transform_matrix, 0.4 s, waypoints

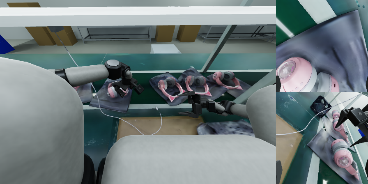R 334 -158 174, -5 100 -5, 72 7 69, 89. L 454 136 146, 7 11 -99, -82 58 0, 89. Base. Camera 65 62 552, 69 0 -72, 0 -100 0
right matrix: -0.696 0.716 -0.047 0.334 0.001 0.067 0.998 -0.158 0.718 0.695 -0.048 0.174; gripper: 0.089
left matrix: -0.572 -0.817 0.075 0.454 -0.809 0.577 0.110 0.136 -0.133 0.002 -0.991 0.146; gripper: 0.089
base: 0.000 0.000 0.000

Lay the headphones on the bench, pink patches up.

right matrix: -0.698 0.714 -0.047 0.334 0.001 0.066 0.998 -0.158 0.716 0.697 -0.047 0.174
base: 0.017 0.002 -0.001
